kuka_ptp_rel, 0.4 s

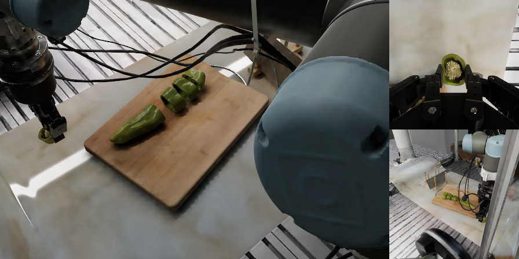R joints 15 -56 67 -100 -91 -73, 668 282 68, 0 0 -100, 100 -1 0, 33. Camera 136 399 712, 45 -40 -80, -65 -76 1

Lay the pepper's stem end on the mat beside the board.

PTP_REL {A1 0.03, A2 0.68, A3 2.55, A4 -3.22, A5 -0.01, A6 0.07}
GRIP(33.8)
